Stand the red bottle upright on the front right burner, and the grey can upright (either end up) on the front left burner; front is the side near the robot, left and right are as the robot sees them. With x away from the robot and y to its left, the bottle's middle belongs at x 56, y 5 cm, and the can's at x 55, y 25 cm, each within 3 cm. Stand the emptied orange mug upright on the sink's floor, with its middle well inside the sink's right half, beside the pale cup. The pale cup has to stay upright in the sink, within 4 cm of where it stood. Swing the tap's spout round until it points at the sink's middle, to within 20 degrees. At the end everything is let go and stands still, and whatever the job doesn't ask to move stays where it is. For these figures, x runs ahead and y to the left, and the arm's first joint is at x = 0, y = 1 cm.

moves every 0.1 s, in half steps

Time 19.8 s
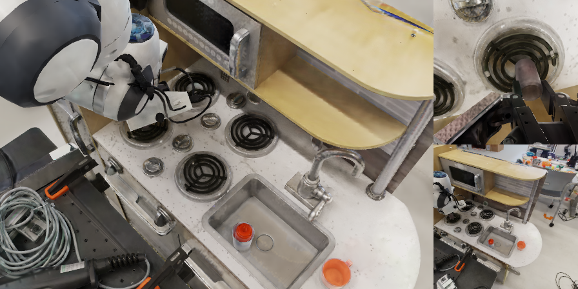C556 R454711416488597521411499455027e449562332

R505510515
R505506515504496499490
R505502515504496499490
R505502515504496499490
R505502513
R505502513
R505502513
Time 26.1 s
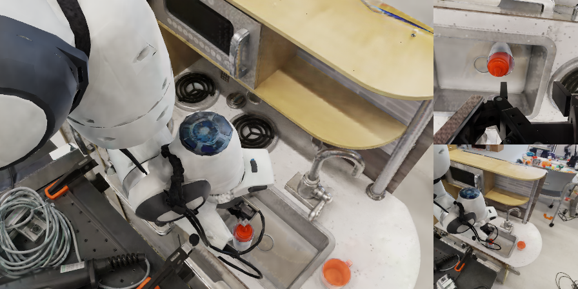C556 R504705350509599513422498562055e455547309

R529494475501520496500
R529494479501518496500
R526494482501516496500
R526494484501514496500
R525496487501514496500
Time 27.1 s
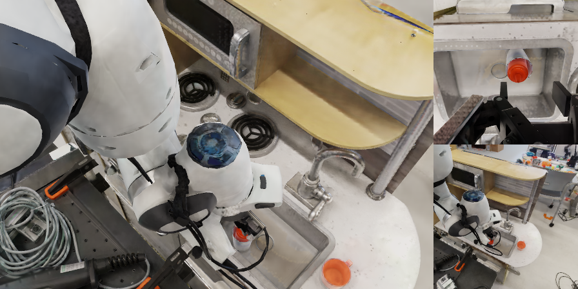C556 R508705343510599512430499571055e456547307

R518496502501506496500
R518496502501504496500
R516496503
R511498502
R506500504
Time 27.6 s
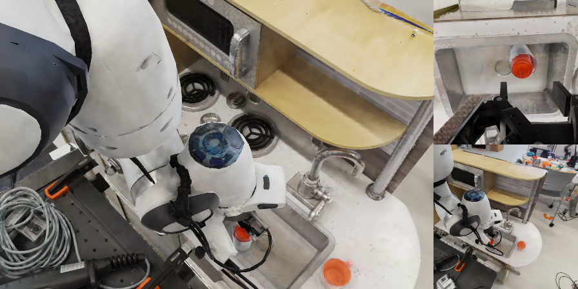C556 R510704343512599512432499573055e456547308

hold
hold
hold
hold
hold
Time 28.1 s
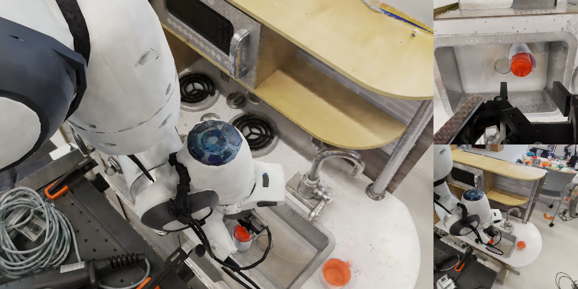C556 R510704344512599512432500573055e455547308

hold
hold
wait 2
R502512499
R503524501
R506550504
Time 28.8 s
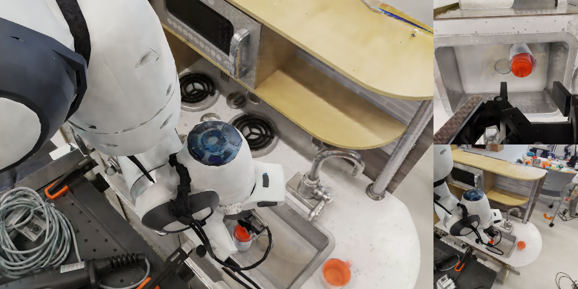C556 R510704344512599511431500573055e456547308

R510572509
R512568509
R514574510
R514570510
R515562512
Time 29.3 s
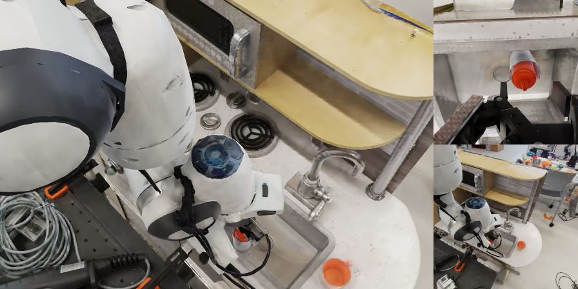C556 R511714344512599511431500573055e460555310

R514556510
R512540509
R511534507
R509530507
R508530505
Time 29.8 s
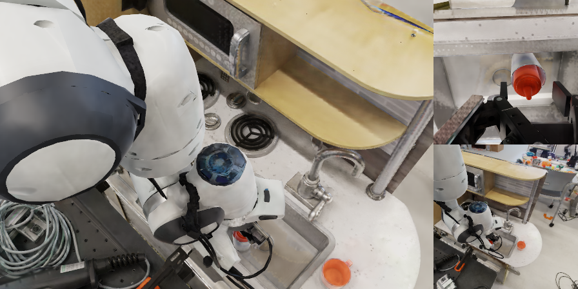C556 R512720345512599511431500573055e463561312

R506532506
R506532506
R506530504
R506528504
R506522504
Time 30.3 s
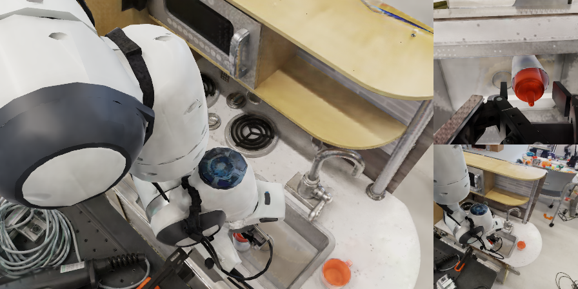C556 R513723346512599512431500573055e464564312

R504518505
R503514503
R503512503
R503512503
R503512503
R501512502
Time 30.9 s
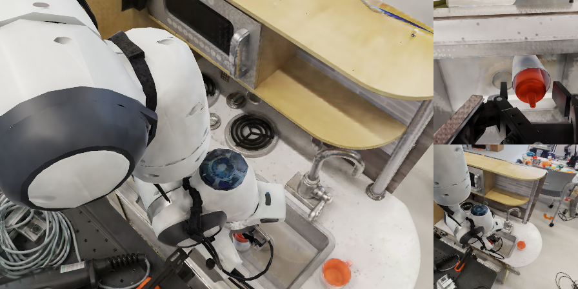C556 R513724346512599512431500573055e464565313

R501510502
R501506502
hold
hold
R500496500
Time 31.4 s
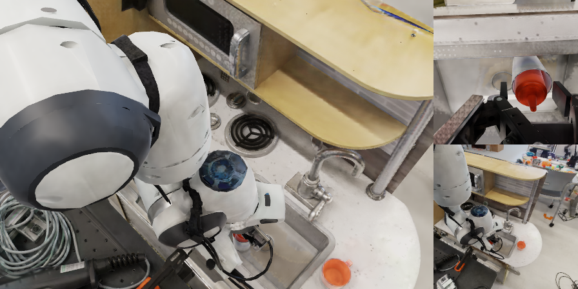C556 R513726346512599512431500573055e465566313

R499496498
R497496499
R497496499
R497496499
R497496499
R497496499
R497496499500502500493
R497496499500502500493
R497496499500500500493
R497496499
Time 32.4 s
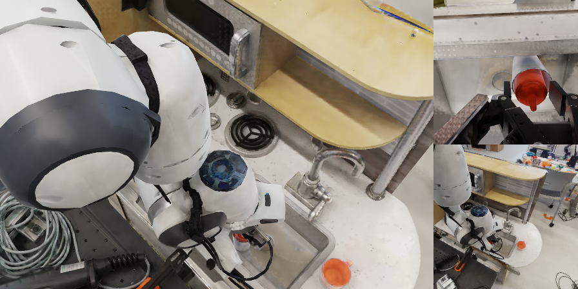C556 R513726346512599512432500573048e465566313

R497496499
R496496499
R496496499500500500460
R496496499500500500460
R497496499500500500460
R497498497500500500466
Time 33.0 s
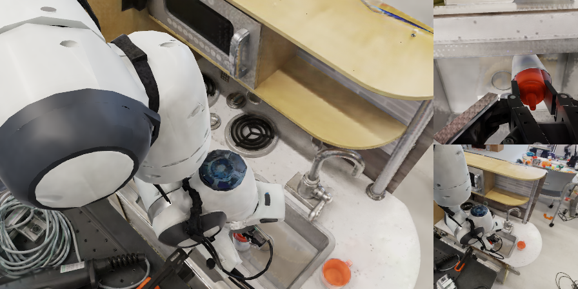C556 R513726347513598512432500573032e465566313

R497498497500500500468
R497498497500500500468
R497498497501500502468
hold
hold
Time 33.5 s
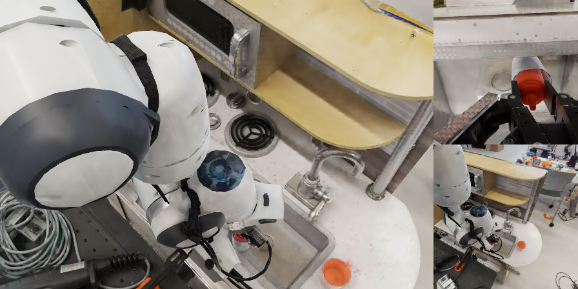C556 R513726346513598512432500573032e465566313

hold
hold
R500492500
R498488501
R496472499
R492460501
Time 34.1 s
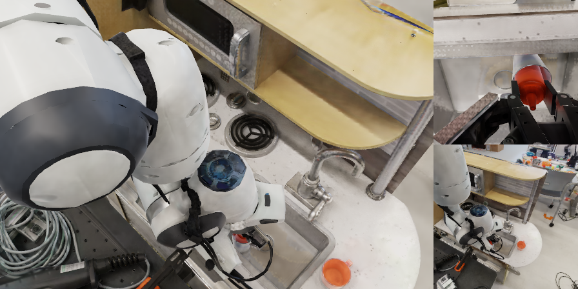C556 R514724346513598512432500573032e464564313

R491442499
R489430500
R489416500
R490408502
R488410502
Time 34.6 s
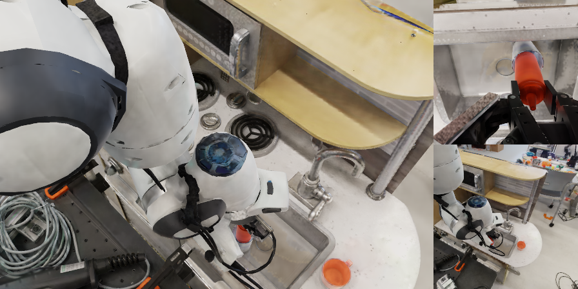C556 R514713345514598512432501573032e460555311

R488412502
R488432502
R491450503
R491474505
R494490506
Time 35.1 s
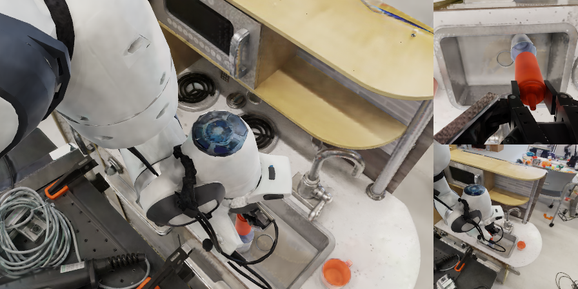C556 R513700345513598512431501573032e454544307

R496500508
R499502509
R500502511
R502502510
R503502509
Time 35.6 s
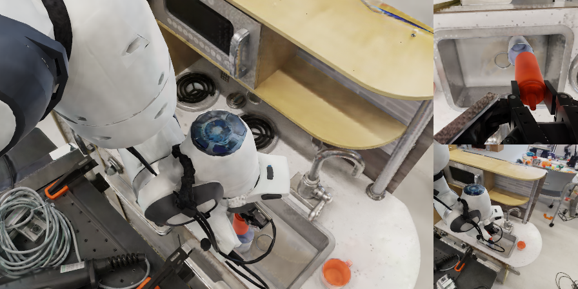C556 R512700345512599512431500573032e454544307

R506500506
R508500505
R508500504
R508502504
R505502502
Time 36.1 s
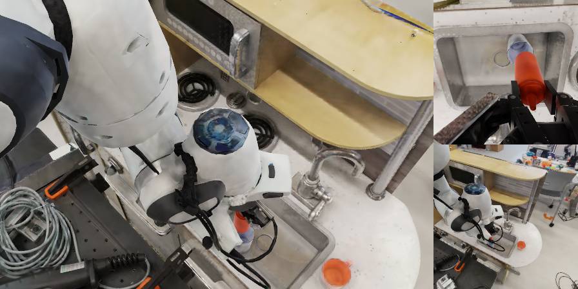C556 R512699346512599512432499573032e454544307

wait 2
R500504500
R500504500
R500504500
R500504500
R500504500
R500504500
R500504500
R493504511
R487504522
R472502546
R461502569
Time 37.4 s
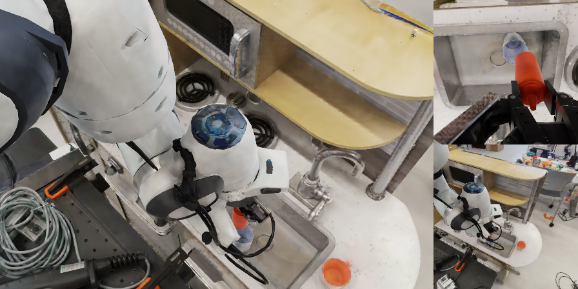C556 R510699349511599513432499573032e453544309

R462500567
R462500571
R465500568
R464500572
R475500556
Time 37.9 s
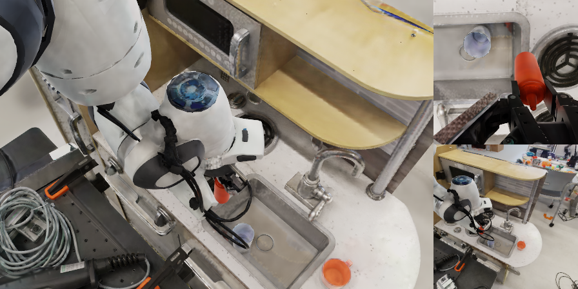C556 R502699362511599513431498572031e448544316

R472504559
R473506561
R472506563
R479506552
R482512545
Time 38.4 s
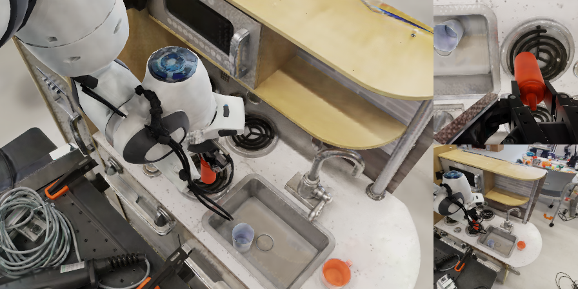C556 R494699375511599513430498572031e442545324

R487514534
R491518529499504496490
R494516525
R497514522
R502514516
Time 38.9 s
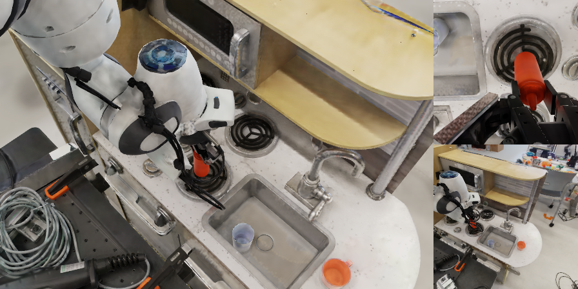C556 R491702380511599512430499572031e440547329

R504516511
R505518509
R507518508
R509516507499506496490
R508514505501504496490
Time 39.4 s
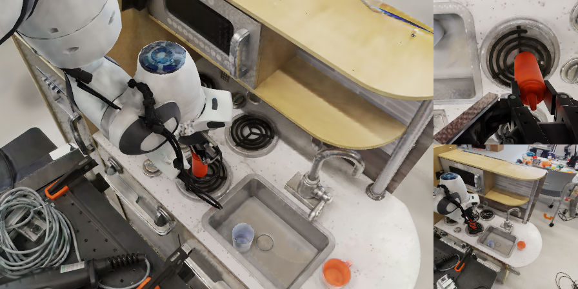C556 R490705382510599512430499572031e440549330

R510510505
R510506503
R510504503
R510504503
R510504503
R510504503
R509504501
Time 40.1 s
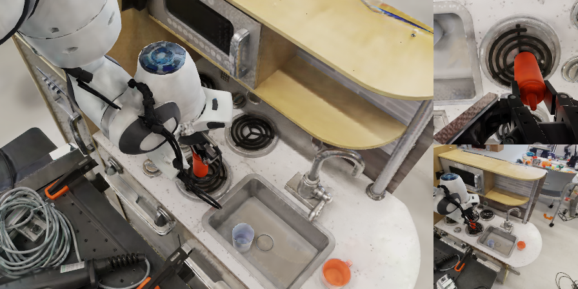C556 R490705382511599512432499573031e440550331

R506504500
R504504499
R503504497
R503504497
R503504497
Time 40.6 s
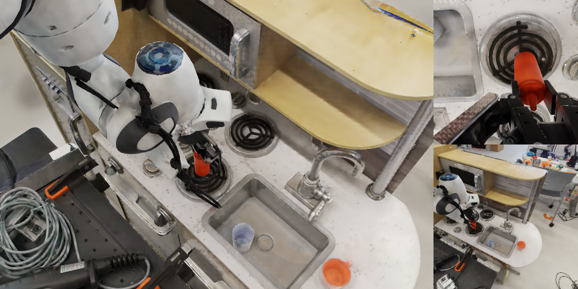C556 R491705382513598512432500573031e439550333

R503504497
R501504497
R501504496
R501504496
R501504496
R501504496
R501504496499502503524
R501504496499502503524
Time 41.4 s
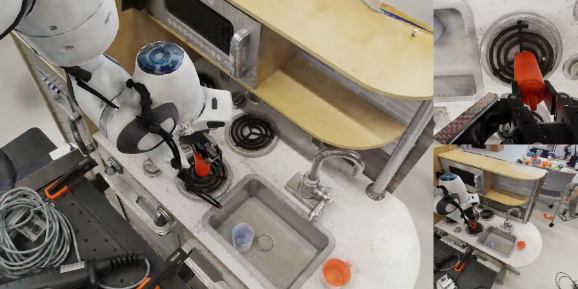C556 R491705383513598512431500573031e439550333

R499504496499500503524
R499502498499500503519
R499492504500500500507
R500484511
R497482510
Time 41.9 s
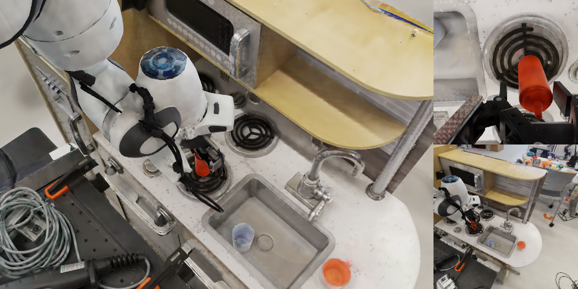C556 R492707382513599511432500573055e440552333

R494484506
R492486501
R491488499
R492488496
R492490495
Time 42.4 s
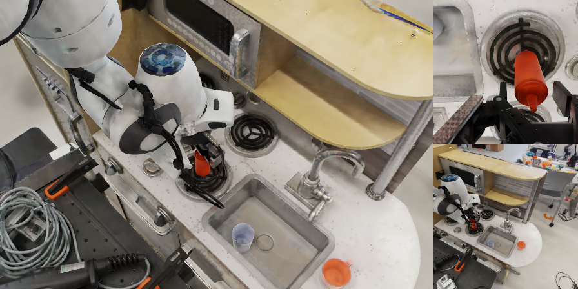C556 R492706383513598512431500573055e439551333

R492480490
R491472488
R494452477499500503527
R498436465499500503527
R514434444499496503532
